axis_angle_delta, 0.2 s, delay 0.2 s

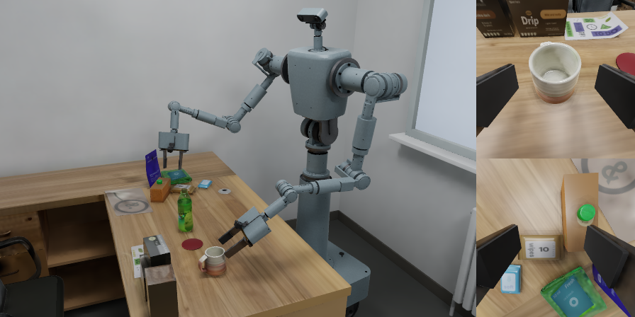R 565 -415 160, 18 18 -97, 73 -69 1, 73. L 651 293 93, 78 -23 -58, -28 -96 0, 88. Base. Camera 1303 1474 934, -48 -81 -34, -86 51 0

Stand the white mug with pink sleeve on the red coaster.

right position: 0.0 0.0 0.0; rotation: -0.39 0.47 -0.79 0.1; gripper: 7.4
left position: 1.8 -0.6 -1.2; rotation: -0.93 0.13 0.33 0.5; gripper: 8.8
base: 0.0 0.0 0.0
